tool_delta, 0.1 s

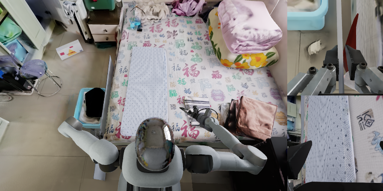R 324 1288 579, -54 56 62, 65 75 -11, 98. L -433 1525 442, 1 84 54, 100 0 -1, 14. Camera 1620, -1 87 49, 100 1 0

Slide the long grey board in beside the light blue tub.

R500500500500500500499 L486498492500499499501
